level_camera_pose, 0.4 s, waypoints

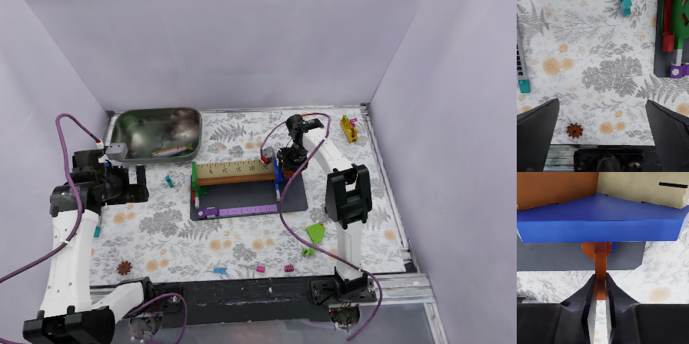R 140 899 502, -25 97 -1, -9 -1 100, 10. L -367 740 334, -2 82 57, 100 -1 6, 93. Camera 966, 1 88 48, 100 -1 0
R535725376475597499491499600010 L408685334498582557600499506093

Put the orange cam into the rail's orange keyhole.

R536724376476597498490499600000 L408685333498582557600499506094
